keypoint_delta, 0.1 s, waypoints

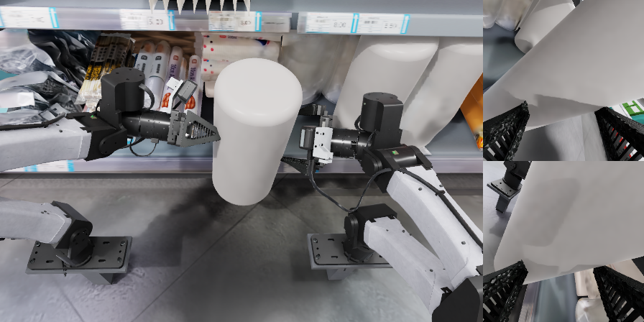R 111 511 434, -91 25 33, 5 -73 69, 94. L -36 495 419, 98 19 -1, 14 -77 -62, 94. Camera 721, 3 81 58, 100 -4 0

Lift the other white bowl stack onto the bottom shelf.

R501475488494490499492477484 L515479501495482493513473507
